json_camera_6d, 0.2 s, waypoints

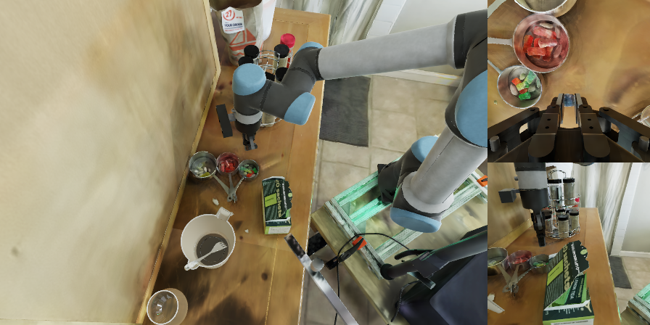R 11 -59 966, 0 46 89, -24 -86 45, 13. Camera 891, 0 -46 -89
{"arm": {"position": [0.011, -0.059, 0.966], "rotation": [-0.970, 0.217, -0.113, -0.244, -0.859, 0.451], "gripper": 0.013}}

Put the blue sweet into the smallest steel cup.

{"arm": {"position": [0.010, -0.061, 0.963], "rotation": [-0.970, 0.213, -0.115, -0.242, -0.860, 0.448], "gripper": 0.000}}
